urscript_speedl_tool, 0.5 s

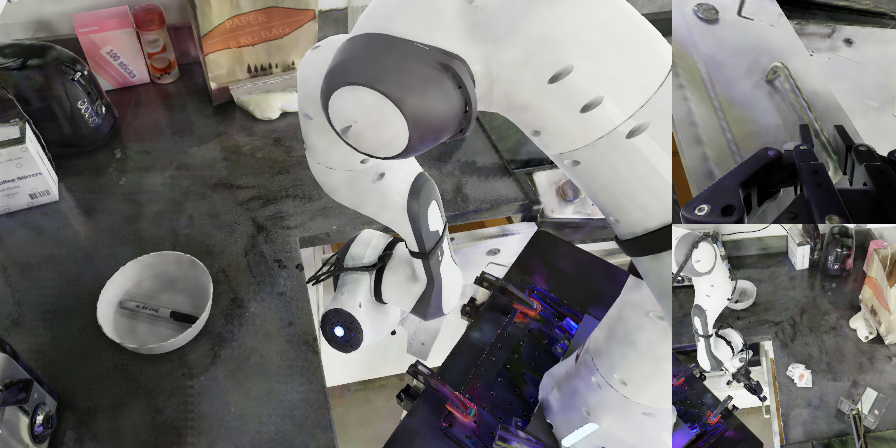R 163 844 578, 46 61 65, -35 80 -50, 22. Camera 715, 0 75 66, 100 0 0

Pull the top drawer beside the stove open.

speedl(in_tool([0.017, 0.009, -0.012, 0.00, 0.00, 0.00]), a=5)
rq_move(254)
